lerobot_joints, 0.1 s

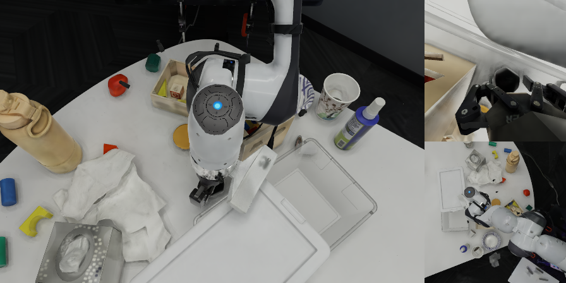R joints 7 68 -9 -77 13 145 112, 696 -14 25, -1 -2 -100, 86 -51 0, 76. Camera 919 -13 704, -45 0 -89, -2 100 0
{"j1.pos": 6.7, "j2.pos": 67.9, "j3.pos": -9.2, "j4.pos": -77.5, "j5.pos": 13.0, "j6.pos": 144.6, "j7.pos": 112.3, "grip.pos": 87}

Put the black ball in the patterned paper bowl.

{"j1.pos": 5.9, "j2.pos": 68.0, "j3.pos": -8.5, "j4.pos": -77.6, "j5.pos": 13.5, "j6.pos": 144.9, "j7.pos": 112.1, "grip.pos": 81}
